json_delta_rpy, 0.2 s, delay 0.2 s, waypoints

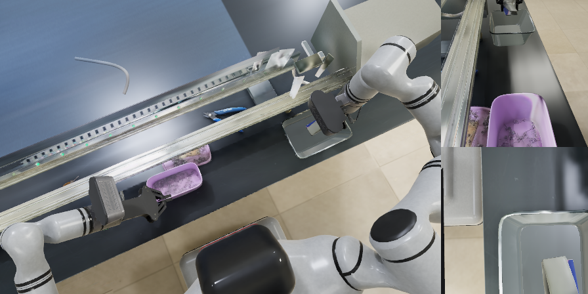R 272 -374 82, 1 0 -100, 100 -3 1, 35. L 258 102 80, -3 -76 -65, -100 7 -2, 2. Camera 136 7 886, 23 -10 -97, -41 -91 0

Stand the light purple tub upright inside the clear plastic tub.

{"right": {"position": {"x": -6.4, "y": -25.7, "z": 19.8}, "rotation": {"roll": -0.2, "pitch": 0.8, "yaw": -0.1}, "grip": 0.44}, "left": {"position": {"x": -3.2, "y": -63.4, "z": 5.1}, "rotation": {"roll": -0.7, "pitch": -0.8, "yaw": -1.9}, "grip": 0.00}}
